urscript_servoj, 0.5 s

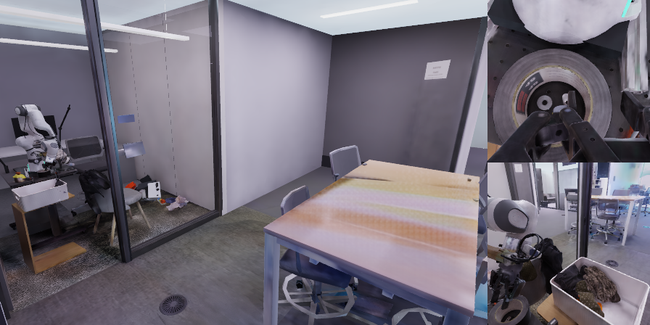R joints 17 -2 7 -170 5 133 2, 131 76 253, -55 -16 -82, -29 96 1, 49. Camera 3587 -564 1122, -65 71 -27, 74 67 0
servoj([0.2976, -0.0402, 0.1176, -2.9736, 0.0807, 2.3223, 0.0359])
rq_move(112)

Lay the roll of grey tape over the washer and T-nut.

servoj([0.2787, -0.1902, 0.1097, -2.7985, 0.0676, 2.0008, 0.0295])
rq_move(1)
